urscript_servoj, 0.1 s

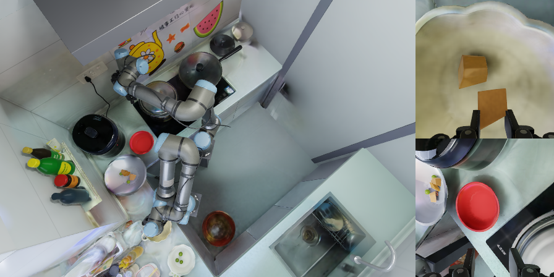R joints -103 -98 -81 -103 117 -23, 483 -332 349, -6 47 -88, 11 -87 -47, 40. L joints 1 -46 -158 -60 90 118, 133 401 67, 2 7 -100, -47 -88 -7, 29. Camera -124 130 1582, 6 -26 -96, -97 -24 0
servoj([-1.7940, -1.7026, -1.4206, -1.8017, 2.0357, -0.4055]) # right
rq_move(140) # right
servoj([0.0124, -0.8107, -2.7506, -1.0525, 1.5640, 2.0659]) # left
rq_move(171) # left

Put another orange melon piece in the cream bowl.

rq_move(138) # right
servoj([0.0203, -0.8850, -2.8244, -0.9060, 1.5627, 2.0743]) # left
